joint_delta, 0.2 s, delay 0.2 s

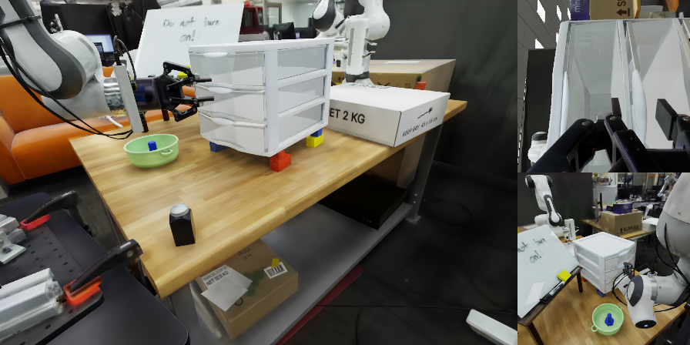R joints 49 27 -17 -142 -102 100 81, 524 15 213, 73 -68 1, 3 2 -100, 37. Camera 89 -474 315, 69 55 -46, 60 -80 -5

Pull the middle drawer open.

R489522490517489514493501
